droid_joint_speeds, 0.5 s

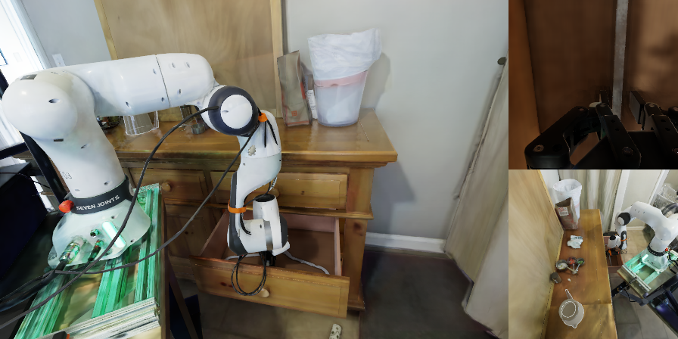R joints 4 89 -8 -93 -71 187 109, 400 47 -450, -1 -1 -100, 54 84 -2, 30. Camera 208 -583 347, 24 85 -46, 94 -32 -11

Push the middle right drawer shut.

[-0.62, -0.76, 0.43, -0.80, -0.03, -0.29, -0.56, 0.66]
